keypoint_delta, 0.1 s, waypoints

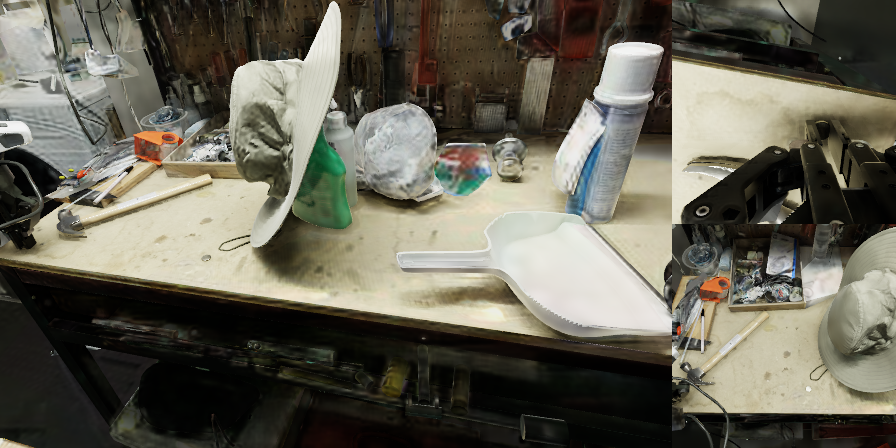R -597 414 617, 0 100 0, -99 0 11, 14. Camera 430, -5 57 82, 100 9 0

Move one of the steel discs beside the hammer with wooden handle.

R500500500516500498484500502
